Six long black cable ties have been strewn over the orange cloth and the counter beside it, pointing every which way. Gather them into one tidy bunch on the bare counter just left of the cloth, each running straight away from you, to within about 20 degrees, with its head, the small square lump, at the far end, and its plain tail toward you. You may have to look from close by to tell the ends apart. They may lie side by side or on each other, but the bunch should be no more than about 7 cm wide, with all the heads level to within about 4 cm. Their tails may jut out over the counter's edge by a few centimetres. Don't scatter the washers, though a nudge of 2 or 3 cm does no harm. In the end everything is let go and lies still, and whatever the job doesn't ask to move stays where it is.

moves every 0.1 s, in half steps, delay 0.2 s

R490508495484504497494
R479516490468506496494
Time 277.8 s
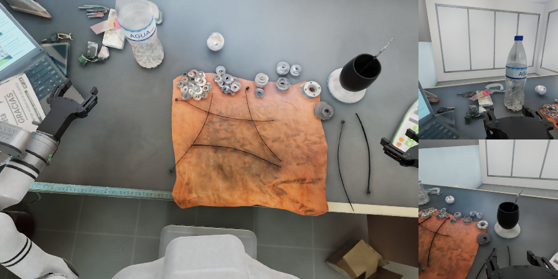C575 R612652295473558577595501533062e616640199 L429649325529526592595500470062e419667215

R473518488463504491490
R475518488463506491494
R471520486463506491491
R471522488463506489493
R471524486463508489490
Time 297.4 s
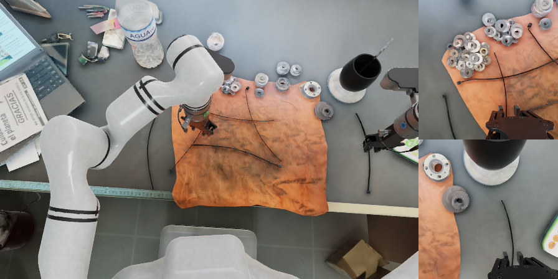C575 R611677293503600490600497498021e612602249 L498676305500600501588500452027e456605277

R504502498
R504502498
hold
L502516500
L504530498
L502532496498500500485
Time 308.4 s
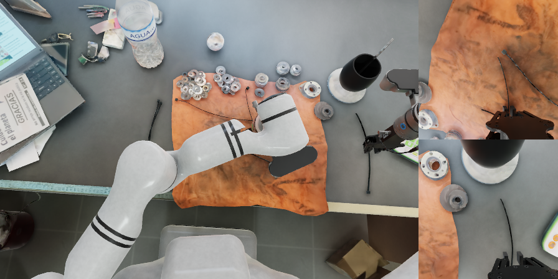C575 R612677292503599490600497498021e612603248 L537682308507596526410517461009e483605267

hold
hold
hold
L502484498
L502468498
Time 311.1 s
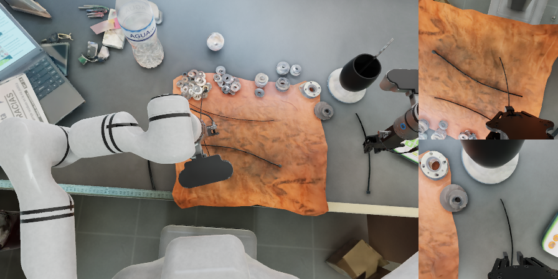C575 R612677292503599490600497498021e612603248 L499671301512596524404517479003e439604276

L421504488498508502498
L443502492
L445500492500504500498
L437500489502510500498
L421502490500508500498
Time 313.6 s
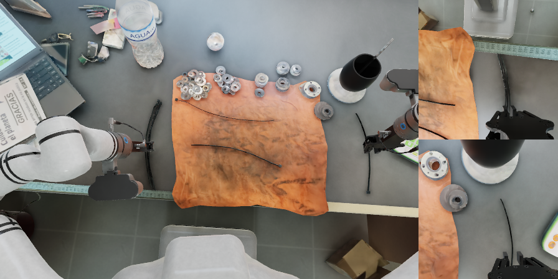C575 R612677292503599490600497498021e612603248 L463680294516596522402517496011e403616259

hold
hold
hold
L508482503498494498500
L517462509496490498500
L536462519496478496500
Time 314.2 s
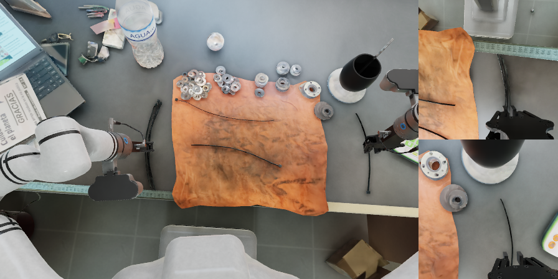C575 R612677292503599490600497498022e612603248 L463680294516596521402517495011e404615260

L552474526494468494500
L562486527492468495505
L562492527492466495505
L562496525492466495505
L562498525492466495500
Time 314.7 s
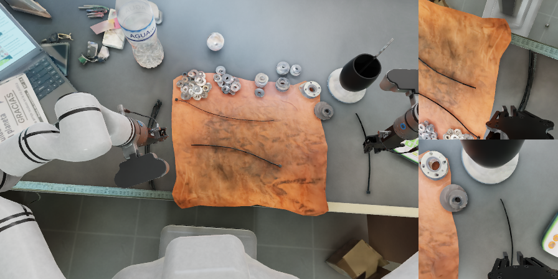C575 R612677292503599490600497498022e612603248 L473674299515597519407520469014e414611268

L562498525492466495500
L562500525492466497500
L562500525492464497500
L562500525492464497500
L562500525494466496506
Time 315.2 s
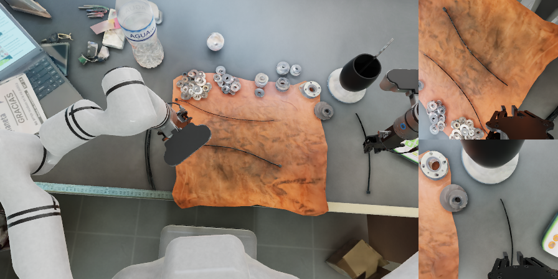C575 R612677292503599490600497498022e612603248 L487673306513598516424521438017e431609275

L562500525494466496506
L562500523492464497506
L560500524492464497500
L539500513496480498500
L533502512498482498500
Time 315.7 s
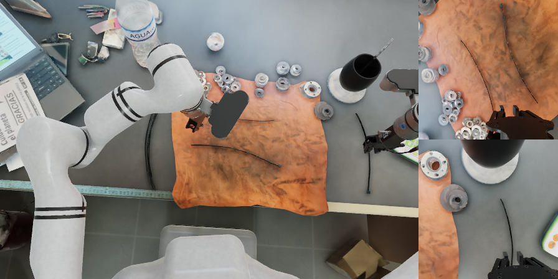C575 R612677292503599490600497498022e612603248 L502673312512598514449518415023e448607277

L531504514496478498500
L529504512498484498500
L523504508498488500500
L521506508498488500500
L517504507498490500500
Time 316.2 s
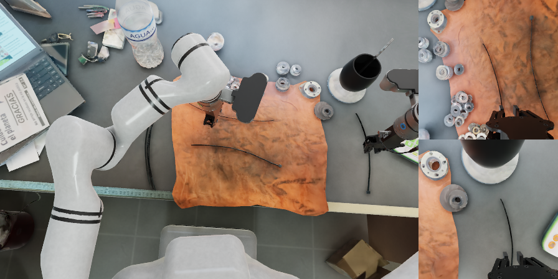C575 R612677292503599490600497498022e612603248 L510674316511599512465516408024e459605276

L512504505498492500500
L511506507498492500500
L513506507500494500500
L508510503
L506514502500496500500
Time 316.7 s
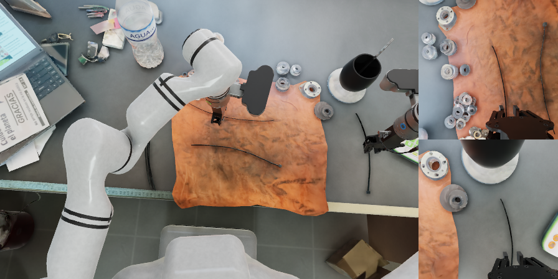C575 R612677292503599490600497498022e612603248 L513675317511599511473514405024e465604275

L502514502
L500508502
L498502502
hold
hold
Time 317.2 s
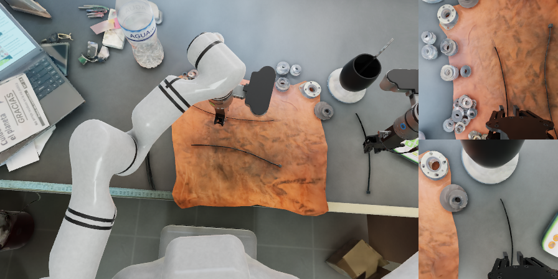C575 R612677292503599490600497498022e612603248 L515677317511599511475514404024e467605275

hold
L498508500
L498516500
L498524500500502500487
L498526500500500500487
L500520498500500500488
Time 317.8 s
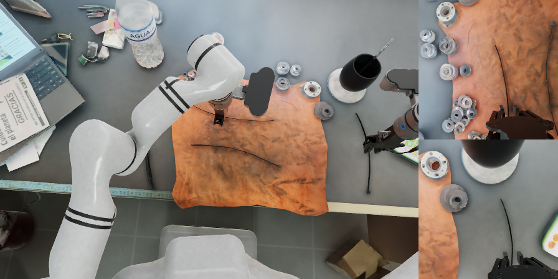C575 R612677292503599490600497498022e612603248 L514679318511599512475514404022e466606275

L500514498500500500494
L500506498500500500489
L498502500498500500493
hold
hold
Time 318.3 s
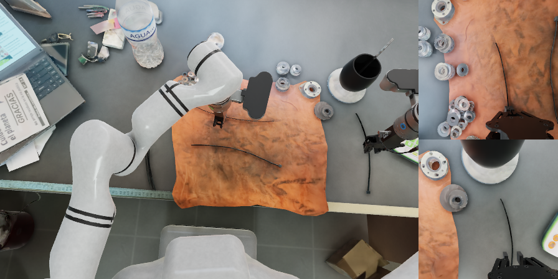C575 R612677292503599490600497498022e612603248 L514683318511599512475514404003e465608275

hold
L502484498
L502468498
L502442500
L500426502
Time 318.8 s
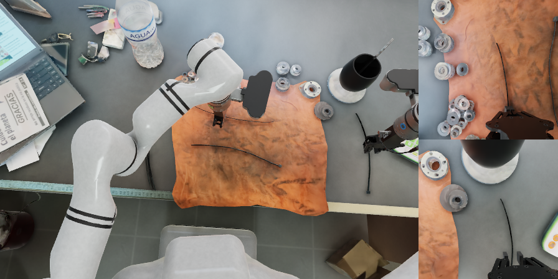C575 R612677292503599490600497498022e612603248 L514681317511599511474513404003e466607275

L500450504
L500482502
hold
hold
hold
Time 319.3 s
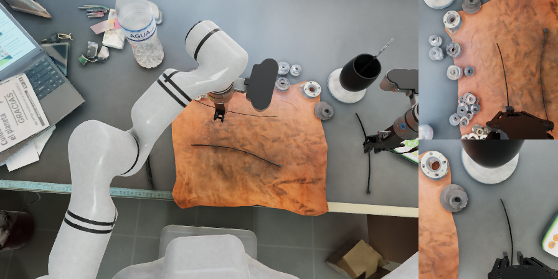C575 R612677292503599490600497498022e612603248 L514671318511599511474514404003e467601274

L479500492500514502498
L461500483500528502498
L444500478498534502498
L440500478498536502498
L440500478498536502498
L440498478498536502498
L442498478500536502498
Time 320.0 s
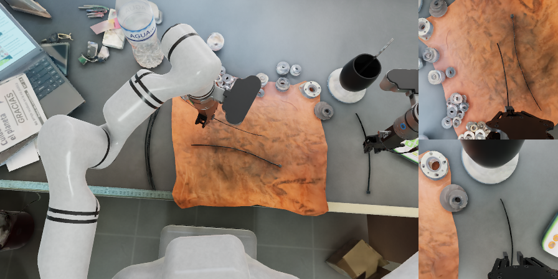C575 R612677292503599490600497498022e612603248 L504671312511599507449512415003e455604277

L442500478500534500498
L440500476498536500498
L438500477498536500498
L442500476500536500498
L440500478500534500498
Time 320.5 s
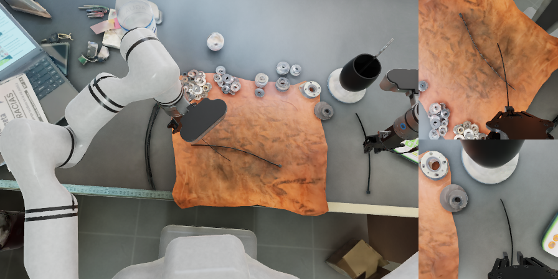C575 R612677292503599490600497498022e612603248 L490671306512599502423511437003e440606277

L440500478498534500498
L440500476498536498498
L442502476500536498498
L440504476500534498498
L442510476500534498498
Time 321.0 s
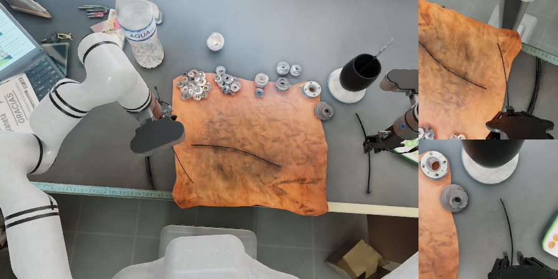C575 R612677292503599490600497498022e612603248 L476671300513599497406511467003e427608274

L446516478500530498498e450498476
L463512485500520498498e464492481
L475516494500510500498
L484522495500510500498
L486524495500510500498
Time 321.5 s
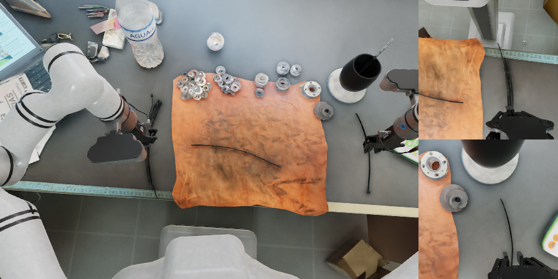C575 R612677292503599490600497498022e612603248 L465674295514599494401513492003e416609269

L490520495500506498498
L494518496
L496518500
L500516502
L500516500
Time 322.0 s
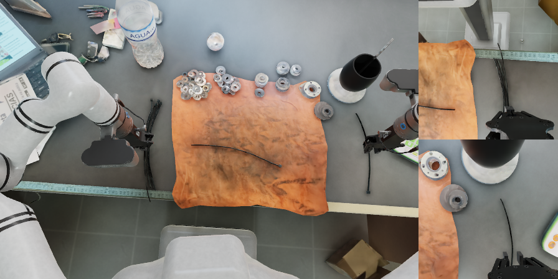C575 R612677292503599490600497498022e612603248 L462678294514599493401514498003e414612267

L500510500
L500502500500502500514
L502496500500502500509
L502498500500500500506
hold
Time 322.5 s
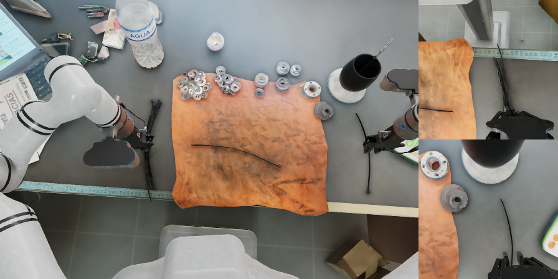C575 R612677292503599490600497498022e612603248 L462681294514599493401514498008e413613267

hold
hold
L510480501500494502500
L518460501500488502500
L544462503498478502500
L560476504498466506500
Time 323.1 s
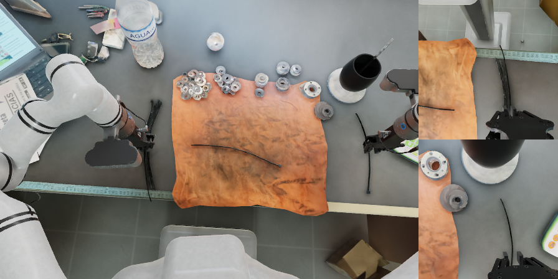C575 R612677292503599490600497498022e612603248 L463678293513599493401513495012e415612268

L572488501498466506504
L572494501498468504505
L572498501498464504505
L572498501498464504500
L572498501498466504500
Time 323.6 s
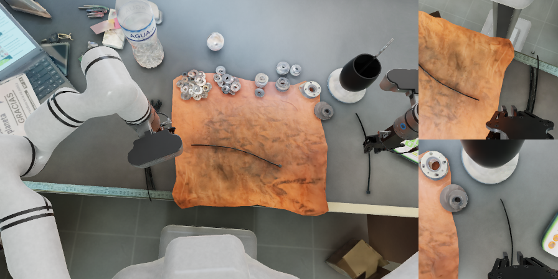C575 R612677292503599490600497498022e612603248 L478674294511599494408508463015e427607274

L572500501498464506500
L574500500498464506505
L574500498500466504505
L572500499500464504505
L572500499500464504500
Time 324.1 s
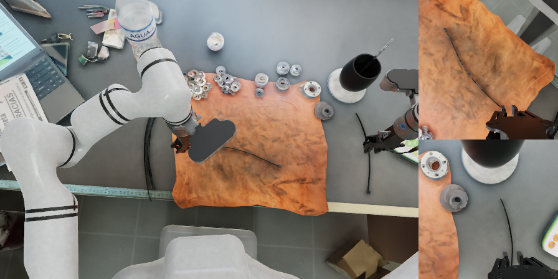C575 R612677292503599490600497498022e612603248 L495673294508600496426503433019e444605277

L574500498500464504500
L570500499500466504500
L544502499500480502500
L538504499500482502500
L536504501500478504500
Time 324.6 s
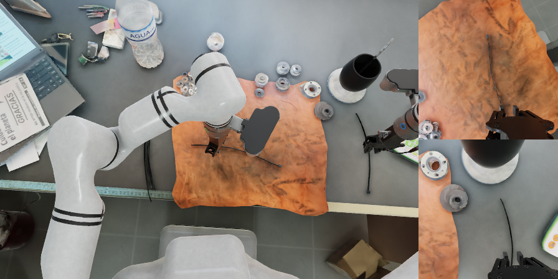C575 R612677292503599490600497498022e612603248 L512673294506600498451501413023e461603276

L534502499500484502500
L528504498500486502500
L524506500500486502500
L520504501500492500500
L516504501500492500500
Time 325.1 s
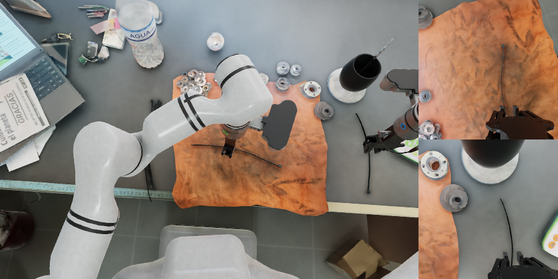C575 R612677292503599490600497498022e612603248 L519674294504600498466500406023e470602273

L514506501500492502500
L514506501502494502500
L510510501
L506514502500496500500
L504514500
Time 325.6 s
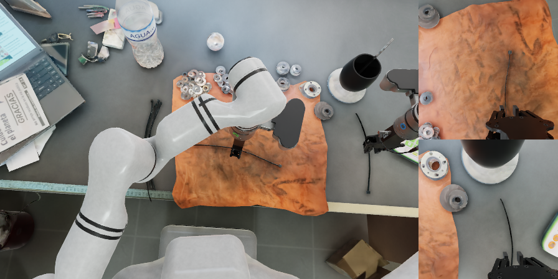C575 R612677292503599490600497498022e612603248 L523675294503600499472500404023e475601271

L500508500
hold
hold
hold
hold
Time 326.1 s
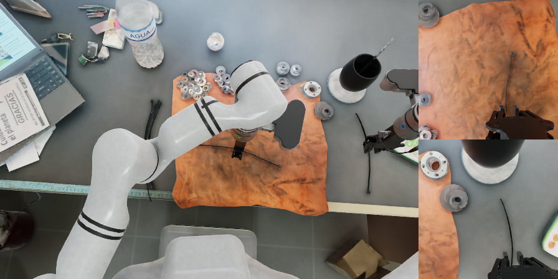C575 R612677292503599490600497498022e612603248 L524677294504600498473499404023e475603271

L498510500
L498520500502502500500
L498526498500502500489
L500526498500502500489
L500518500500500500488
L500510498500500500494
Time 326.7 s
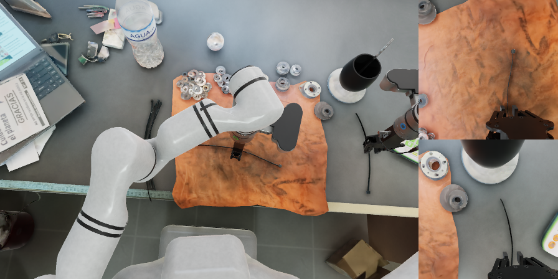C575 R612677292503599490600497498022e612603248 L523681294504600499473500404017e474605272

L500504498500500500490
L500502498500500500493
hold
hold
hold
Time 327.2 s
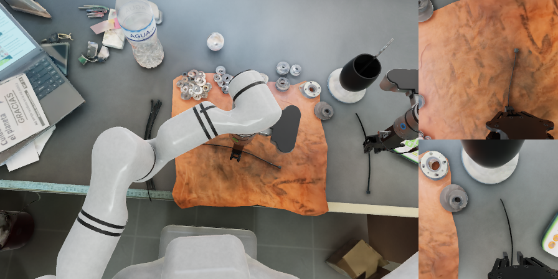C575 R612677292503599490600497498022e612603248 L523683294503600499473500404003e474606272

L500484500
L500466500
L502440502
L502424502
L502448502
L502480500
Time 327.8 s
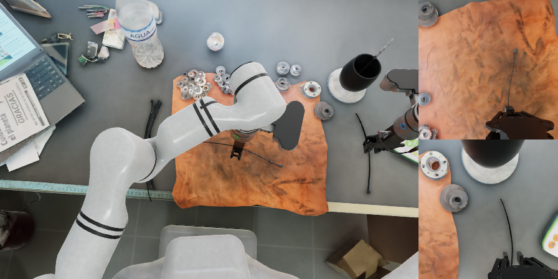C575 R612677292503599490600497498022e612603248 L523675294503600499472500404003e475602271

hold
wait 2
L500498498498454500498
L500498498496406500498
L500500500496394500498
L498500500496394500498
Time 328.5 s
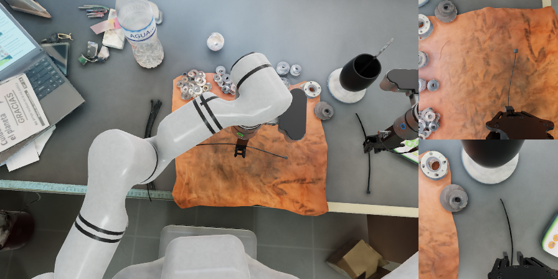C575 R612677292503599490600497498022e612603248 L523671294503600499498499400003e475599270

L476500502498430500498
L452500504500466502498
L430500505500472502498
L424498506500468500498
L440498506500476500498
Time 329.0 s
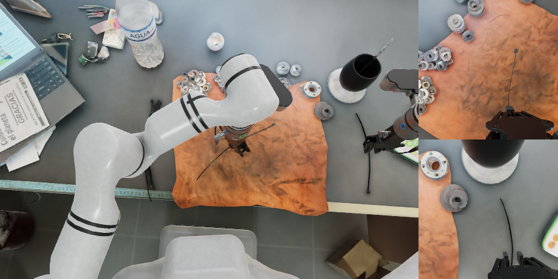C575 R612677292503599490600497498022e612603248 L518671294503600500561498421003e469600273

L442500506500476500498
L434500505500470500498
L440500506500476502498
L440500504500476500498
L436498503502470500498
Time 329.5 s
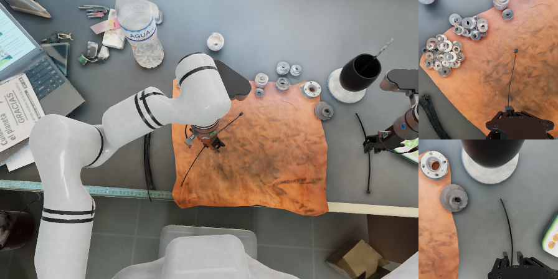C575 R612677292503599490600497498022e612603248 L502671295502600501579499439003e453602277

L440500504502476502498
L442500504500476500498
L434500503500470500498
L438500507502474500498
L440500504502476500498
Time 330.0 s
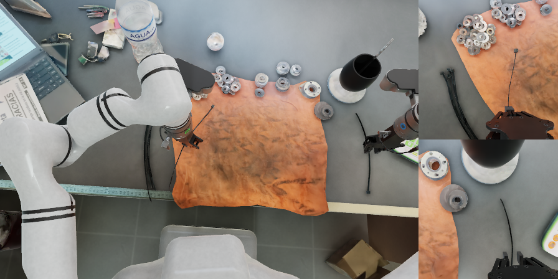C575 R612677292503599490600497498022e612603248 L488671295502600502591499459003e440603277

L434500503500470500498
L442500504500474500498
L442508504500474500498e448492480
L442514502502474500498e446492478
L444512504502476502498
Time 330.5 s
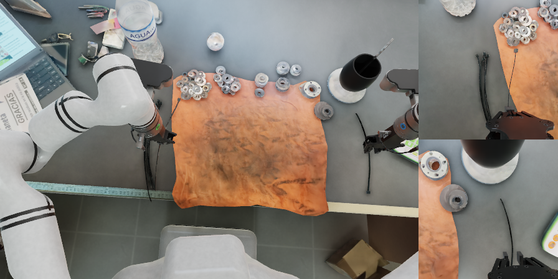C575 R612677292503599490600497498022e612603248 L473671296501600503598499481003e427604274

L462518503500484500498
L476526502500490500498
L482526501500492500498
L486520501500494500498
L490512501
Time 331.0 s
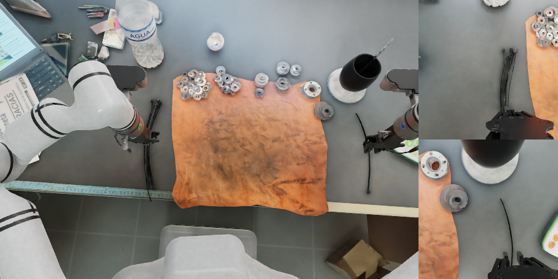C575 R612677292503599490600497498022e612603248 L463676297500600503600500497003e418605270

L496510500
L500514500
L500516500
L500516500
L500512500
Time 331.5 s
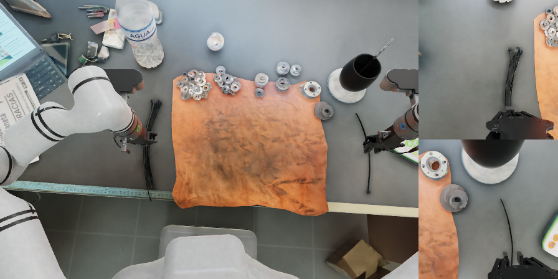C575 R612677292503599490600497498022e612603248 L461679297500600503600500499003e417607269

L500506500500500500514
L500498500500500500509
L500498500500500500506
hold
hold
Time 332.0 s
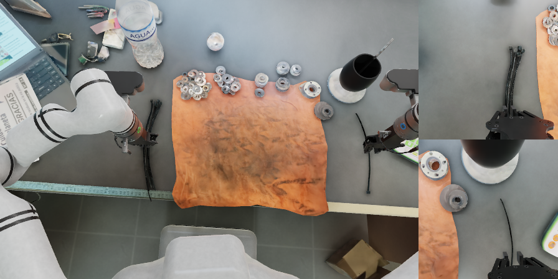C575 R612677292503599490600497498022e612603248 L461681297500600503600500499011e416608269

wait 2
R506512500498502500500
R512524499
R508530499500502500490
R502526498500502500490
R500518498498500500490
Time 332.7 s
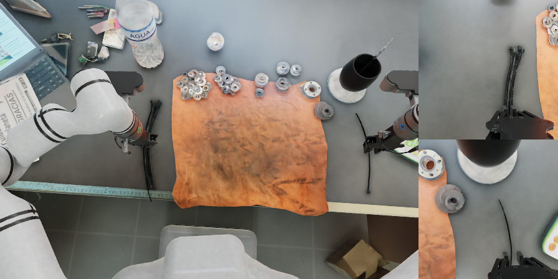C575 R613680293503599490600497497020e612604249 L461681297500600503600500499011e416608269

R500512498498500500495
R500506500500500498490
R500502500500500500493
hold
hold
